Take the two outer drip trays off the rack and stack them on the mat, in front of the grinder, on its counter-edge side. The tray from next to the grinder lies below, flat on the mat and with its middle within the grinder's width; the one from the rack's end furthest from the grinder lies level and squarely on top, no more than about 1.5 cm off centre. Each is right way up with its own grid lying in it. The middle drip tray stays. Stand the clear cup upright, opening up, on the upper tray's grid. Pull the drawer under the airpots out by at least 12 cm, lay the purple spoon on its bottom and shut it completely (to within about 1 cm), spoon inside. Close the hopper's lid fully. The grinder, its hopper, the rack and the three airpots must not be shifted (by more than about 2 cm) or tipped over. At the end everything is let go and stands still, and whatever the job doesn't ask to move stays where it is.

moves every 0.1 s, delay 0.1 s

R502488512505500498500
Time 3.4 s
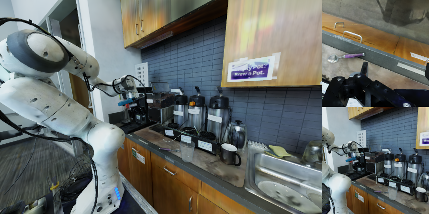C511 R460564430522596485414527544086e405479329

R504476524511501496500
R507457544520502492493
R509440557526503489493
R510429563530503488490
R510424564531504486500
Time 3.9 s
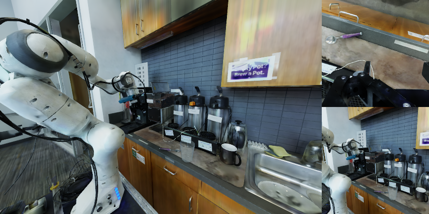C511 R462555443528596502416523549080e405479329

R512423563531504486492
R513423562531505485495
R515424562531505485492
R516424562531505485500
R516424563531505485492
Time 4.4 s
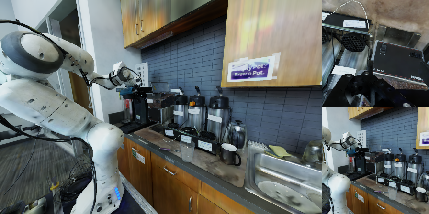C511 R465529468542582538421513560069e401480330

R515425565530505486495
R515427566529505487492
R515430569528504488500
R514438563523503490495
R513446556518502492500
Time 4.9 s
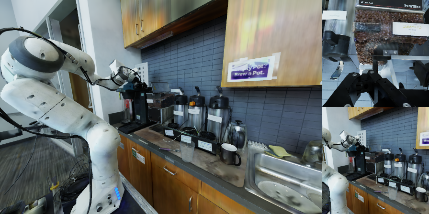C511 R469502493558551564425500567060e395480341

R511456545511501496500
R508462536506501498500
R505472525503500499500
R504481517
R504489510
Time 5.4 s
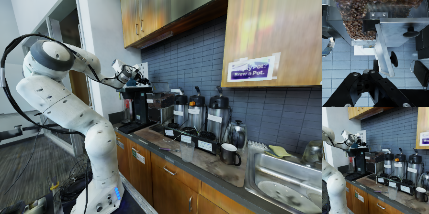C511 R471491504559543568426497567058e395478352

R503493506
R503493504
R503493504
R503494503
R502496503
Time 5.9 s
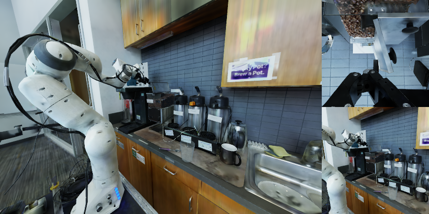C511 R471490505560542568426497567058e396478353

R501498502
hold
hold
hold
hold
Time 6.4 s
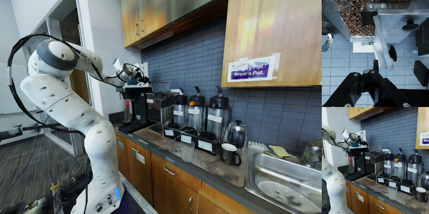C511 R472489506560543568426497567058e397477355

hold
R509506508
R518511518501501501500
R526516527
R531517535
R529511528506501506500
R525505518511504510500
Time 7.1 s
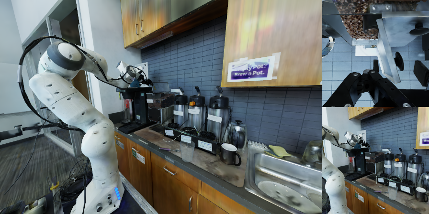C511 R480495512562543566429496570058e399476361

R518498506514506514492
R512496498516508515492
R510496492516509516492
R511498488517509517500
R513499485517510518500
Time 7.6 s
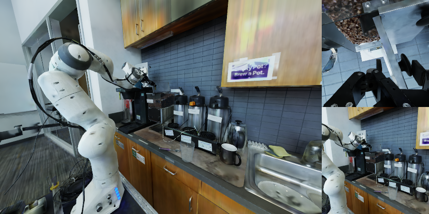C511 R486495513561544566439471574050e403475366

R514501483517510518500
R514505481517510517500
R513507481518511517500
R512509480518511517500
R512510479517511517500
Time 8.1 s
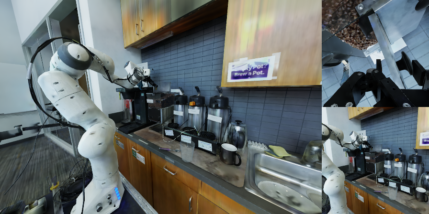C511 R491496511559544567459445572050e404475365

R512510477517512516500
R512510477517512516500
R511510477518513516500
R511510476518513515500
R510511476516512514500
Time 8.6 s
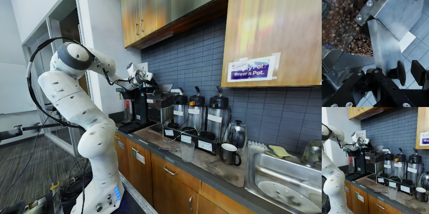C511 R495500508558545568483425564050e404475365

R508509477515511512500
R506507478513510509500
R504503481510508506500
R503502481509507504500
R503501482509507504500
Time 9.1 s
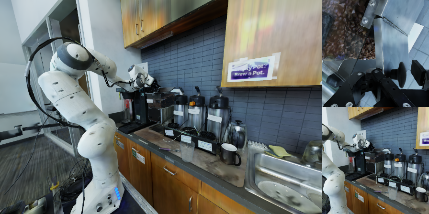C511 R498504505557546568500417556050e404475366

R503502481509507505500
R504502481509507505500
R503500482508506503500
R501498484506505500500
R500496485505504499500
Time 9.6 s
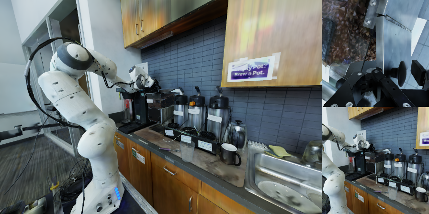C511 R500507504557546568509414550050e404475366

R500495486504503498500
R499494486504503498500
R499494486503503498500
R499495486503503497500
R499495489501502497500
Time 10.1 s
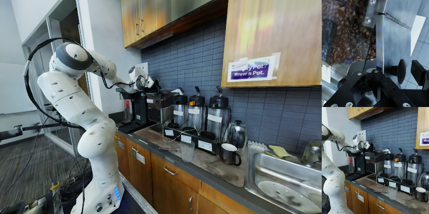C511 R500506502558544568511412547050e402475365

R499496492
R501498496
R502499500
R502500502
R502500503
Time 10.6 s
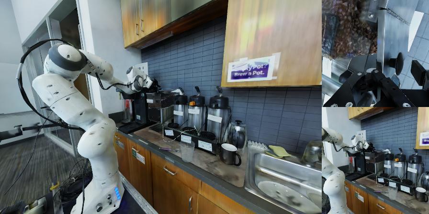C511 R499505499560542568509412547050e398477364

R502500504
R502500504
R501500504
R501500504
R500500504
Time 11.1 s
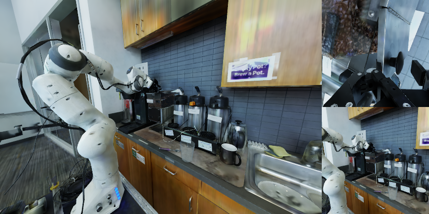C511 R499505499561542567509412547050e398477364

R500500504
R500500504
R500500504
R500500504
R500500504
R500500504
R500500503
R499499502
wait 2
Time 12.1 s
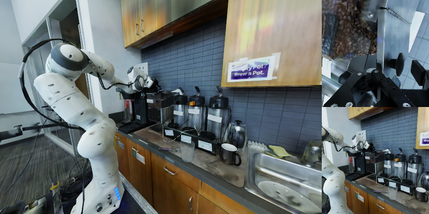C511 R500506500560543568509412547050e399476364

hold
R489493489
R479486477
R477492465497499503500
R477499454493499506500
R490525441485499512500
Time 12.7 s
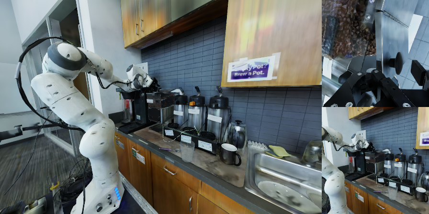C511 R496503498556546568511414550050e400476359

R502549433479498518500
R513569429474497522500
R518580430472496525500
R520587439472495526500
R520592450474495526500
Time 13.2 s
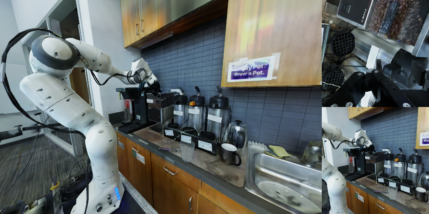C511 R501523474538578549528440575050e405474351

R522595467477494525489
R524596479480494524489
R527596489482494523481
R530595494484495521491
R529585497486496518484
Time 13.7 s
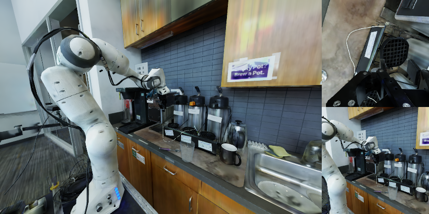C511 R510556465509595530534469589032e424471360

R527574498487496515491
R523557502489497511492
R521544505491498507500
R520532512493499504500
R519525516494499501500
